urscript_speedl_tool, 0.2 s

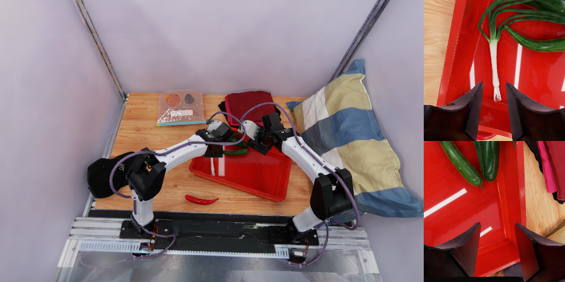R 229 863 525, -26 84 48, 45 -33 83, 51. L 11 893 490, 1 86 52, 100 -1 -1, 34. Camera 995, 1 85 53, 100 -1 0

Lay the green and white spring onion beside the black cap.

speedl(in_tool([0.001, 0.001, 0.001, 0.00, 0.00, 0.00]), a=5) # right
rq_move(107) # right
speedl(in_tool([0.001, -0.002, -0.001, 0.00, -0.01, -0.02]), a=5) # left
rq_move(159) # left
